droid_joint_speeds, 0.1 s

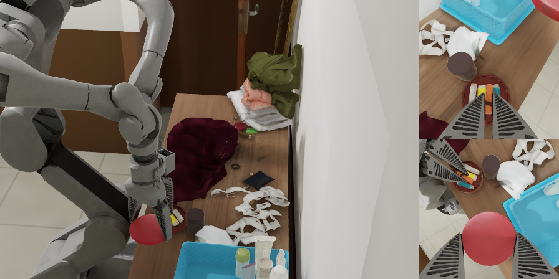R joints 72 -70 -158 -112 37 -50 55, 426 -406 153, 0 1 -100, 91 -42 0, 108. L joints -26 -7 122 -91 -140 18 40, 417 -227 43, 29 -30 -91, -74 -68 -1, 14. Camera 787 -1484 1261, -15 79 -59, 98 18 0

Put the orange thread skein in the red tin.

[0.00, 0.00, 0.00, 0.00, 0.00, 0.00, 0.00, 0.30, 0.14, 0.08, -0.14, 0.01, 0.16, 0.08, 0.10, 1.00]
